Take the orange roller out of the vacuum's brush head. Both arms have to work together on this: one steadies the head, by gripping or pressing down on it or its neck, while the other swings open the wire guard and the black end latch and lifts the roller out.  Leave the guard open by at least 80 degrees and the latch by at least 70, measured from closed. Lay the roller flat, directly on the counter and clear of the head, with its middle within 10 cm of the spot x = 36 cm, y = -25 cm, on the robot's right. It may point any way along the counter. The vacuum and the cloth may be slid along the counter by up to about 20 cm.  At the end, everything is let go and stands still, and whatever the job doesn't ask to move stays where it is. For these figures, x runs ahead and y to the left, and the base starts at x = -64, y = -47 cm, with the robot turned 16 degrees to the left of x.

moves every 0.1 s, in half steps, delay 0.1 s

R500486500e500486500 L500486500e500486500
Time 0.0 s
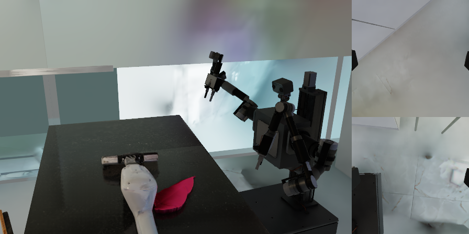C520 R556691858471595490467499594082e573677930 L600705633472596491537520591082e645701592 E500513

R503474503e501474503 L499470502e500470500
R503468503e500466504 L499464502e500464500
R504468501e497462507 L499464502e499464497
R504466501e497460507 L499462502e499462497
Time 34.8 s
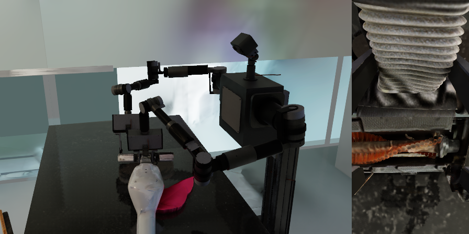C520 R444691651505588453401500489074e468632768 L468691620498596529401501490047e527650538 E500540

R498504506
hold
hold
R493482486
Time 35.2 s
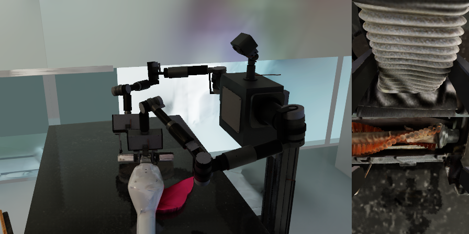C520 R444691653505588453401500489074e468633770 L468691620498596529401501490047e527650538 E500540

R484466473
R465484470500500500461
R447508475499500502461
R442520478500500500485
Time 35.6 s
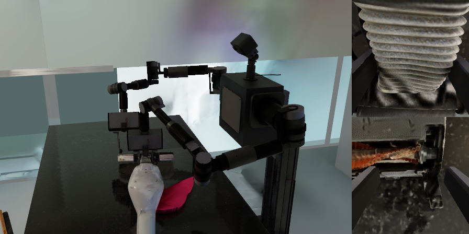C520 R436689648505588453401500489039e468633764 L468691620498596529401501490047e527650538 E500540

R442522476
R467510483
R495502495
hold
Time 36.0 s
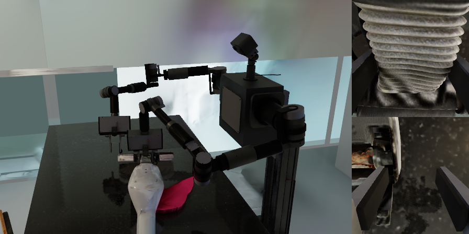C520 R429691645505588453401500489036e468634757 L468691620498596529401501490047e527650538 E500540

hold
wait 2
R500508494
R504516486
R504520485
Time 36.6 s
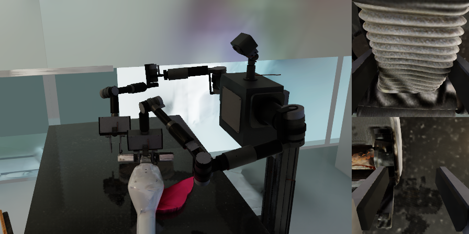C520 R429693644505588453401500489036e468635756 L468691620498596529401501490047e527650538 E500540

R504520485
R504518485
R506518485
R510512492
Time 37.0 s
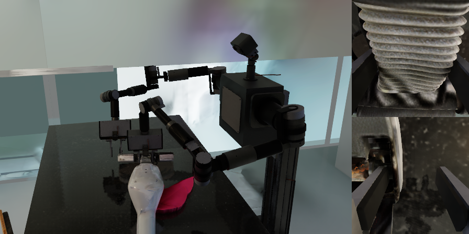C520 R430697640505588453401500489036e468636754 L468691620498596529401501490047e527650538 E500540

R515504500
R514500502
R516502502
R512494503
